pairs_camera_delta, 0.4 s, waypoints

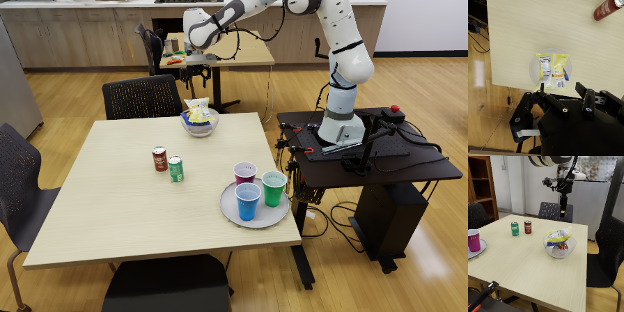R -181 -323 1466, -3 81 59, -94 17 -28, 78. Camera 859, 0 -80 -60

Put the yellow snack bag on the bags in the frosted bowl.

position x=+7 y=-4 z=-5 rotation rx=+0.5 ry=+1.6 rz=-1.4 grip=-1
